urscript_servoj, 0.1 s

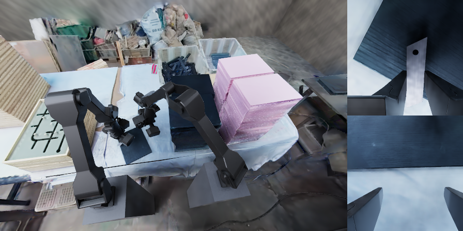R joints 38 144 95 -36 -15 -71, 335 87 83, -10 26 -96, 94 33 -1, 60. L joints 2 133 56 -14 0 40, 313 245 34, -1 0 -100, -60 -80 0, 14. Camera -80 -8 766, 58 -9 -81, -14 -99 0
servoj([0.6647, 2.5063, 1.6550, -0.6319, -0.2650, -1.2335]) # right
rq_move(76) # right
servoj([0.0435, 2.3203, 0.9838, -0.2402, 0.0003, 0.6895]) # left
rq_move(214) # left

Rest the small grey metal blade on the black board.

servoj([0.0169, 2.3239, 0.9939, -0.2434, 0.0010, 0.6626]) # left
rq_move(255) # left
